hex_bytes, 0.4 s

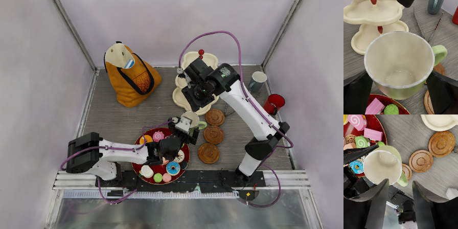R 78 659 420, -24 91 35, 81 -1 59, 37. L 45 759 387, 48 10 87, 87 -1 -49, 81. Camera 963, -4 86 50, 100 4 0

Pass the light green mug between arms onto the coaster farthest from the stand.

7D47EE99D80F87080794C81580080080380F7EF88C
